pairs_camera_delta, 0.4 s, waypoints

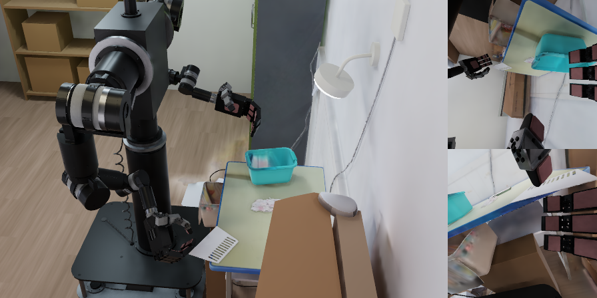R -123 342 1845, 83 17 -52, 14 85 51, 38, tips -23 92 160, -33 129 157, -38 150 134, -35 171 109. L 59 -150 2149, 49 -10 -86, -51 -84 -19, 94, tips -29 -94 162, 12 -193 195, 8 -217 170, 4 -236 141. Camera 1334, 0 -83 -56

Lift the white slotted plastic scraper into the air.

R: position x=+11 y=+27 z=-5 rotation rx=-2.0 ry=+0.2 rz=-0.2 grip=-1 thumb thumb_x=+0 thumb_y=+0 thumb_z=+1 index index_x=+0 index_y=-1 index_z=+0 middle middle_x=+0 middle_y=-1 middle_z=+0 ring ring_x=+0 ring_y=+0 ring_z=+0 | L: position x=+0 y=+0 z=+0 rotation rx=+0.1 ry=+0.1 rz=+0.0 grip=+1 thumb thumb_x=+0 thumb_y=+0 thumb_z=+0 index index_x=+0 index_y=+0 index_z=+0 middle middle_x=+0 middle_y=+1 middle_z=-1 ring ring_x=+0 ring_y=+0 ring_z=+0
